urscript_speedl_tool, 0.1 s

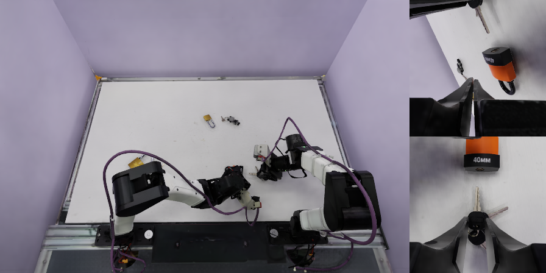R 204 912 378, -72 68 11, 18 3 98, 23. L 112 890 384, 60 55 59, -39 84 -38, 0. Camera 953, -1 86 51, 100 2 0

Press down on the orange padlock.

speedl(in_tool([0.005, -0.003, 0.017, 0.00, 0.08, 0.00]), a=5) # right
rq_move(254) # right
speedl(in_tool([0.006, 0.055, 0.030, 0.03, -0.04, -0.02]), a=5) # left
rq_move(255) # left
